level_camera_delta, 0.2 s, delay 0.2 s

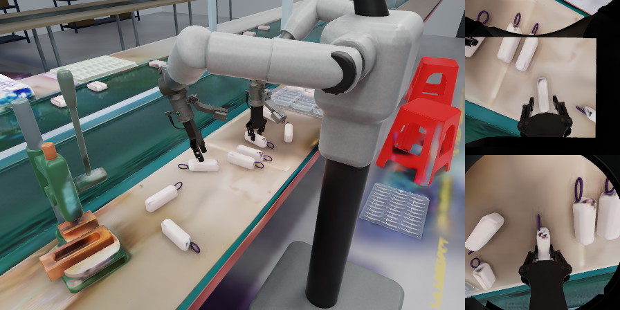R 83 612 1130, 0 100 0, -75 0 -66, 28. L -113 577 947, 29 96 -2, -7 0 -100, 52. Camera 640, -1 52 85, 100 2 0

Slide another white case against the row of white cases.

R503501466500475499494 L500500500500500500501
